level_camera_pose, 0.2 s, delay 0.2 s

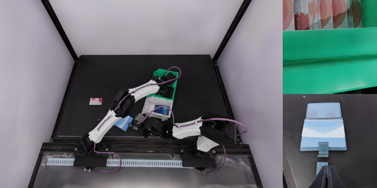R -35 893 320, -70 58 42, 51 0 86, 0. L 154 939 572, 26 91 33, 93 -14 -34, 66. Camera 965, -1 86 51, 100 2 0
R491723330430558542551500586000 L539735393526591533593486466066

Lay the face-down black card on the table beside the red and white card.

L538735393525591533593486466048
